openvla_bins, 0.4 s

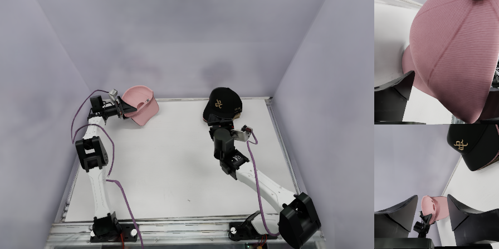R 122 -16 866, 14 -71 69, 29 70 65, 60. L -302 -76 1107, 88 -30 38, 30 -29 -91, 73. Camera 985, -1 -56 -83

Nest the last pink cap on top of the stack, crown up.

128 128 128 128 128 128 172 128 129 128 126 129 127 204
